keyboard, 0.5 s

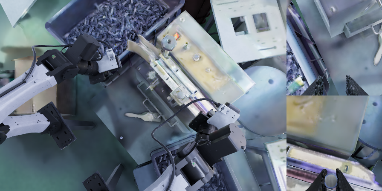R 227 628 40, 41 70 59, 82 1 -58, 13. L -133 729 212, 47 87 12, 26 0 -97, 28. Camera 953, 0 99 16, 100 0 0

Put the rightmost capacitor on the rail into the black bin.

R> d14 r15 s61 k8 l8 x1 L> f1
